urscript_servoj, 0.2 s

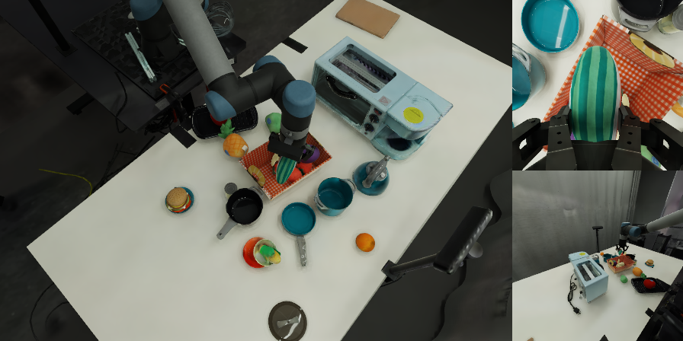R joints -197 -53 80 -117 -89 54, 713 -80 190, 0 1 -100, -95 -31 -1, 42. Camera 963 -518 1066, -30 34 -89, 75 67 0
servoj([-3.4451, -0.9220, 1.4021, -2.0503, -1.5571, 0.9490])
rq_move(130)

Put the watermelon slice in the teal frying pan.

servoj([-3.4678, -0.8809, 1.3512, -2.0305, -1.5030, 0.7262])
rq_move(249)
